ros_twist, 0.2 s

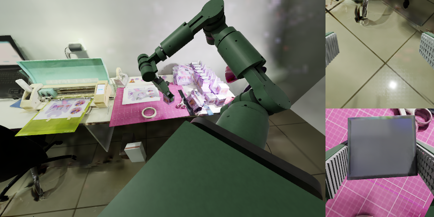R 461 -528 90, -6 -48 -87, -98 18 -3, 60. L 605 435 -214, 72 2 -69, 0 -100 -3, 85. Base. Head -49 46. Camera 92 -42 581, 47 -54 -70, -76 -65 -1

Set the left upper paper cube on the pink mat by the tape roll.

right_twist: {linear: {x: -0.024, y: 0.248, z: -0.104}, angular: {x: 0.10, y: 0.13, z: 0.48}}
right_gripper: {position: 0.062}
left_twist: {linear: {x: 0.000, y: 0.000, z: 0.000}, angular: {x: 0.00, y: 0.00, z: 0.00}}
left_gripper: {position: 0.085}
cmd_vel: {linear: {x: 0.000, y: 0.000}, angular: {z: 0.02}}
head: {pan: 0.00, tilt: 0.00}
